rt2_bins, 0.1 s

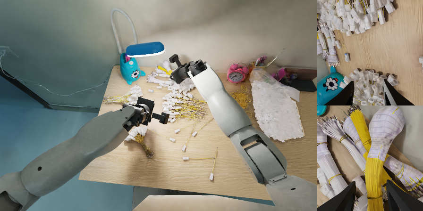R 722 -26 41, 45 44 -77, 70 -72 -1, 40. L 466 108 126, 50 -17 -85, -80 27 -53, 38. Base. Head 0 63. Camera 161 58 762, 45 0 -89, 0 -100 0

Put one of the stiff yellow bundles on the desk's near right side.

0 130 130 126 128 128 128 151 128 128 128 128 128 128 149 128 128 128 128 128
